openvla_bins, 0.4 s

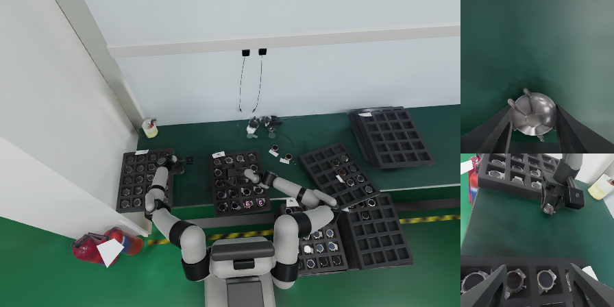R -32 109 1254, -87 9 49, -3 -99 13, 57. L -294 98 1434, 19 46 87, 13 87 -48, 39. Camera 1316, -1 -49 -87

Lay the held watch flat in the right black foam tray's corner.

128 128 128 128 128 128 164 130 110 91 129 128 128 81
